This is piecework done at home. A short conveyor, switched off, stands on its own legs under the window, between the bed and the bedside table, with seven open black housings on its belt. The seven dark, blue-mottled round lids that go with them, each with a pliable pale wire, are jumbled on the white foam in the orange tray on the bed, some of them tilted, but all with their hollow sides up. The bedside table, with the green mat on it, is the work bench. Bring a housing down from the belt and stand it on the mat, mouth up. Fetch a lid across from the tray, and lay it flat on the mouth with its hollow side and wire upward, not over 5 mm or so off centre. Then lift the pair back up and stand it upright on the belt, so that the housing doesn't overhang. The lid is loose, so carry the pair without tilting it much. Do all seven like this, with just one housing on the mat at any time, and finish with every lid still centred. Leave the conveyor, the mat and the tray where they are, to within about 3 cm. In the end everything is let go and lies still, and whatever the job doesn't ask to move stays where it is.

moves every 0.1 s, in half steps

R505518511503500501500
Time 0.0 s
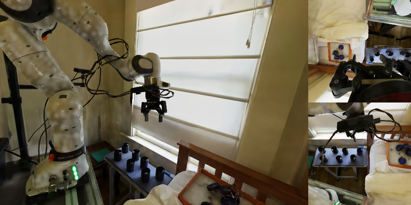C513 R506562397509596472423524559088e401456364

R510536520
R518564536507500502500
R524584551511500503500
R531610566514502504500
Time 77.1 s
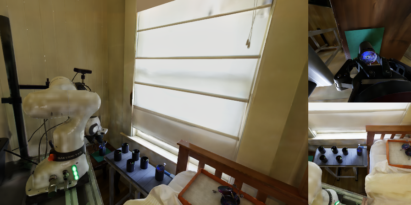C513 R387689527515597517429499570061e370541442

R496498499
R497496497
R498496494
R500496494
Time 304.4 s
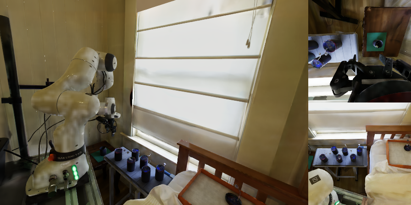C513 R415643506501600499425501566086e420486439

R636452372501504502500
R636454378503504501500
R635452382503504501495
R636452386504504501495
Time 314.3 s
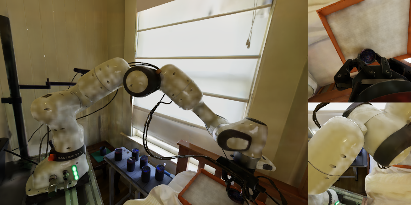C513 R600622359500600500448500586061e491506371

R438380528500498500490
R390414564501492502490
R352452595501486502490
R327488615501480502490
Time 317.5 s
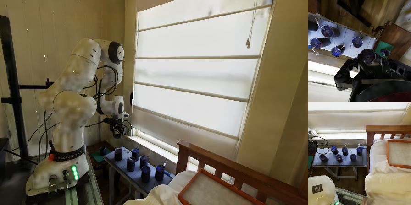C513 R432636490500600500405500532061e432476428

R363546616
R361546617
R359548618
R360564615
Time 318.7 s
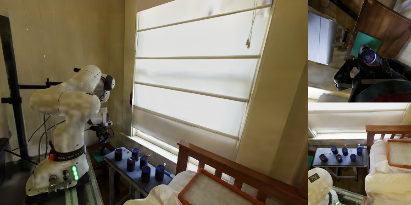C513 R389673524500600498405501532061e411519454

R488582523
R489564518
R490554516
R490544514
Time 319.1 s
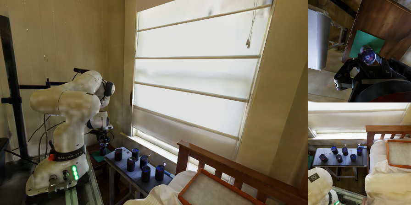C513 R389682525500600498405501532061e410528456

R491538511
R490532509
R490526507
R492522507
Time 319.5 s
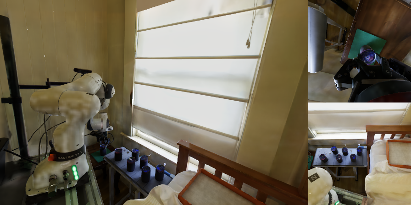C513 R389686526500600498405501533061e410532456

R492520507
R492516507
R491512505
R491510505
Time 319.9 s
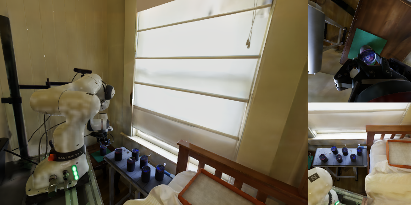C513 R389687526500600498405501533061e410533456

R491508505
R493508504
R492508502
R492506502
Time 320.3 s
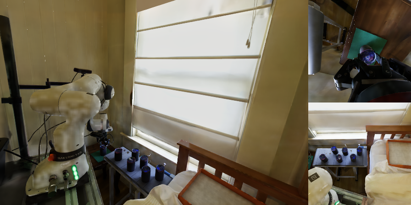C513 R388688526500600499406501533061e409534456

R494504502
R496502501
hold
hold
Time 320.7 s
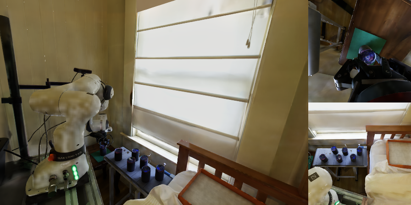C513 R387688526500600500406500533061e408534456

hold
hold
hold
hold
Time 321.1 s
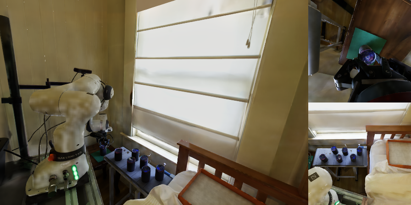C513 R388688526500600500405500533061e408534456

R500500500500500500525
R500500500500500500525
R500500500500500500525
R500500500500500500517
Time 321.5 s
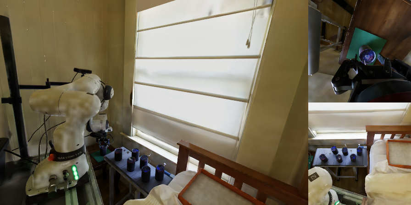C513 R388688526500600500405500533081e408534456

R500500500500500500509
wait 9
R500512500
R500524500
R500536500
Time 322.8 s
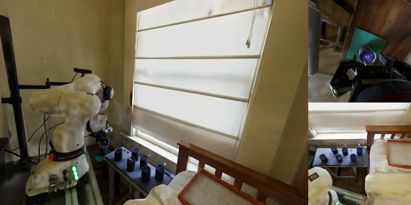C513 R388689526500600500405500533085e408535456

R498542501
R499538503
R497532505
R498520507
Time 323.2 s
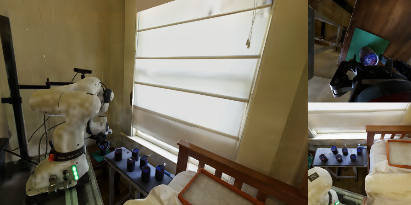C513 R388694526500600499406500533085e408540456

R498512507
R498506507
R497504505
R497502503
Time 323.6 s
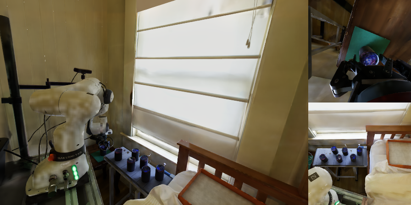C513 R388695527500600500406500533085e408541456

hold
R497502499500500500460
R499502498500500500460
R501500497500500500460
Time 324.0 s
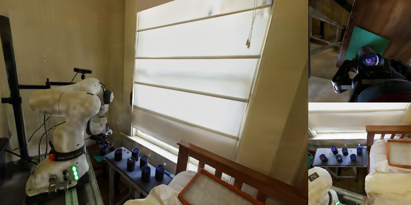C513 R387695526500600500405500532068e408542456

R502500499500500500460
R502498499500500500460
R502498499500500500460
R502498499500500500460
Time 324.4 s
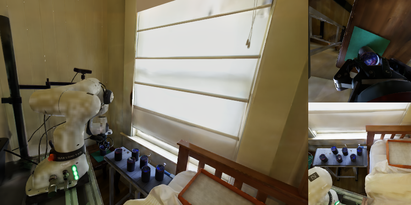C513 R387696526500600500405500532062e408542456

R502498499500500500460
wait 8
R500484500
R500468500
R499444498
R500420494
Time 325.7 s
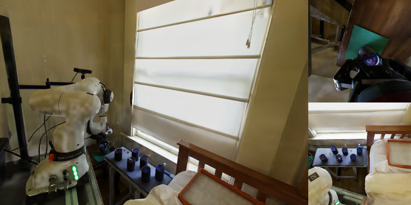C513 R387693528500600501405499532062e408539456

R503394489
R503374482
R522354470
R537342457494502500490
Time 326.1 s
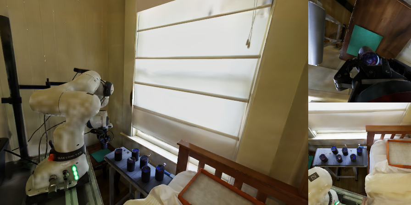C513 R388678530500600503405499532062e410526455

R578352434494502500490
R610366415492500500490
R640404398492500500490
R654434391494498502490
